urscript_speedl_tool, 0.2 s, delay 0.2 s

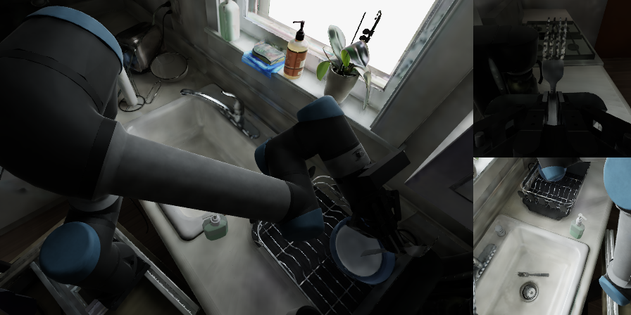R 296 443 132, 49 49 -72, -83 0 -56, 9. Camera 744, 0 80 60, 100 0 0

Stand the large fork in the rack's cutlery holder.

speedl(in_tool([-0.092, -0.014, 0.129, -0.02, -0.14, -0.02]), a=5)
rq_move(254)
